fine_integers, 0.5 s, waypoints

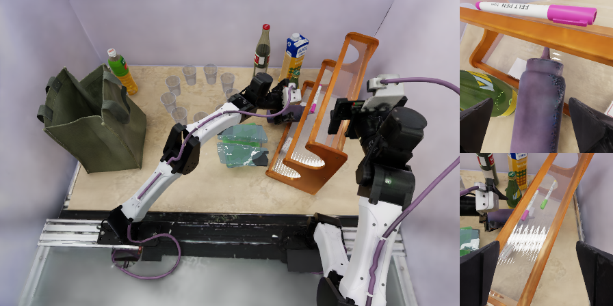R 254 -336 369, 97 -3 -24, 0 -100 9, 90. L 466 -250 115, 22 -92 -33, -94 -11 -32, 90. Camera -144 -34 890, 46 1 -89, 2 -100 0
25437,-33553,36885,24134,827,18916,9040,46570,-24952,11498,14688,-16304,13681,9000

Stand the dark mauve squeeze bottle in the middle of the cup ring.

25439,-33552,36903,24129,829,18923,9040,47284,-25994,6189,14813,-16198,14108,8634
